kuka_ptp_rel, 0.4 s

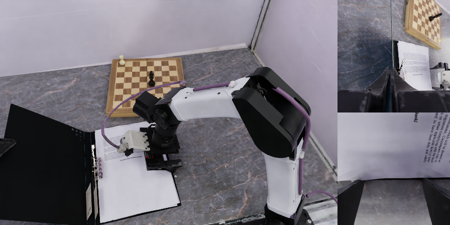R joints 40 111 72 -43 -8 -49, 269 -77 16, 0 20 -98, 100 0 0, 88. L joints 27 59 35 -9 43 -21, 302 316 180, 86 -33 -39, 0 -76 65, 2. Camera -116 14 717, 62 -15 -77, -22 -98 1

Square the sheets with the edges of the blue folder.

R: PTP_REL {A1 0.16, A2 0.02, A3 -0.07, A4 0.11, A5 0.02, A6 0.13}
L: GRIP(0.0)
